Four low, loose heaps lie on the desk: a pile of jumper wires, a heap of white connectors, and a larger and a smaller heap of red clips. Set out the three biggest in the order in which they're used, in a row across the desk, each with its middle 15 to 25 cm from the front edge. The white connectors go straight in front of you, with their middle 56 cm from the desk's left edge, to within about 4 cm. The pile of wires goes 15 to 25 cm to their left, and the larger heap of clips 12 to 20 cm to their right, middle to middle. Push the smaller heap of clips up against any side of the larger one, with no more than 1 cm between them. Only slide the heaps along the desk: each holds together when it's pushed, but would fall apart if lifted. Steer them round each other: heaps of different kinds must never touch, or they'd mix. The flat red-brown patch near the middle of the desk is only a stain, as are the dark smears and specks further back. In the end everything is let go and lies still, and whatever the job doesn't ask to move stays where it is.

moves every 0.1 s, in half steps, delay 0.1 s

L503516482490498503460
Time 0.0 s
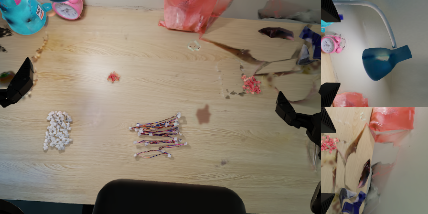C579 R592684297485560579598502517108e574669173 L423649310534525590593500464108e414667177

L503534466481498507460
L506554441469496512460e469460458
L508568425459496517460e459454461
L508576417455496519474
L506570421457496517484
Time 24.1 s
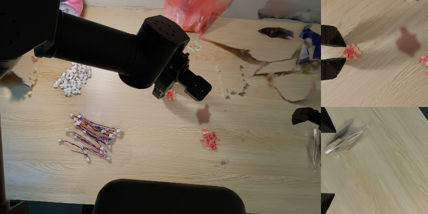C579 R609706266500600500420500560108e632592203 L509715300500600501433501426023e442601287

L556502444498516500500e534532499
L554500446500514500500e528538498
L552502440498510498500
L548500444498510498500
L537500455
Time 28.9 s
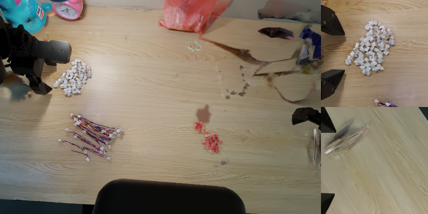C579 R609706266500600500420500560108e632592203 L423713309501600501490501401068e376609251

L508524495
L510516495
L520506497
L530502496
L542498493
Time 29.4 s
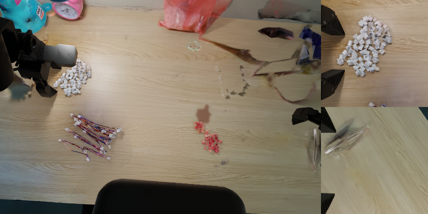C579 R609706266500600500420500560108e632592203 L425717308500600500490500400068e377611254

L547500488
L559500486500504500500
L571500483
L577500480500506500500
L579500478500508500500
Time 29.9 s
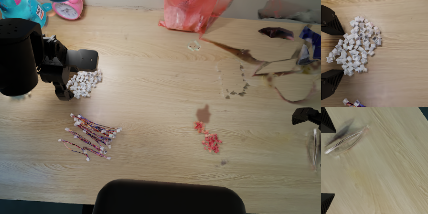C579 R609706266500600500420500560108e632592203 L440717305500600500489500401069e383612261

L578500476498510500500
L580500476498512498500
L578500476500518498500
L578500476500522500500
L577500482500528500500
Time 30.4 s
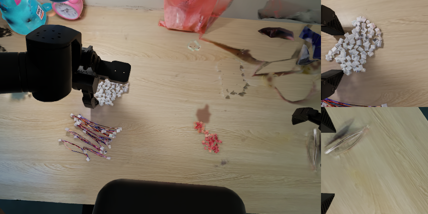C579 R609706266500600500420500560108e632592203 L459717300500600500477500403069e394614271

L575500486500532500500
L559500490500534500500
L552500492500536500500
L542500493500536502500
L542502493500536502500
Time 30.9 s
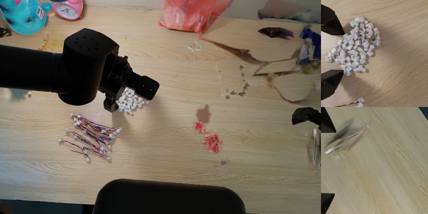C579 R609706266500600500420500560108e632592203 L476717296501600500449500414069e406612279

L537502489500536500500
L535500489500536500500
L535502483500536502500
L537502483500536502500
L536502473500536500500
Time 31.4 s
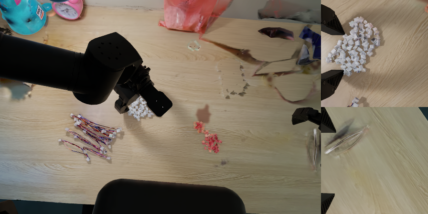C579 R609706266500600500420500560108e632592203 L487717293500600500424500435069e415609283

L534500469500536500500
L529500456500534500500
L524500446500532500500
L516500445500526500500e529486506
L510500451500520500500e525488506
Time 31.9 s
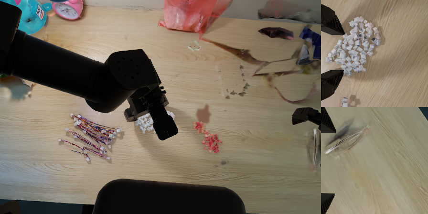C579 R609706266500600500420500560108e632592203 L495717283501600500408501460069e423608286

L505500462500512502500
L508500469500510502500
L506500477500508500500
L503502486
L500502494
